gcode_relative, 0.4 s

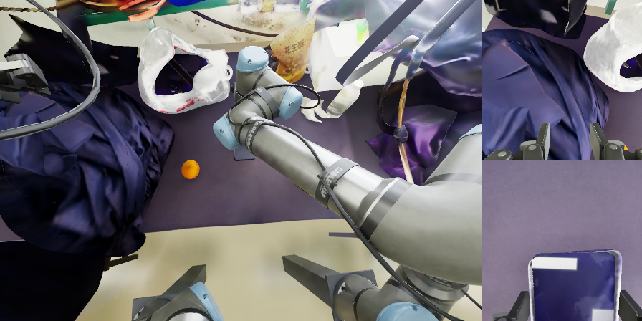R 593 -3 42, -15 3 -99, -3 -100 -3, 84. L 508 395 434, 41 11 -91, 26 -97 0, 43. Camera 255 68 745, 31 -7 -95, -10 -99 4

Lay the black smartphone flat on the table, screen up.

T1 G91 G1 X-76.7 Y55.4 Z-10.5 A-1.0 B-6.4 C-0.2 S43.0
T2 G91 G1 X0.0 Y0.0 Z0.0 A0.0 B0.0 C0.0 S41.8
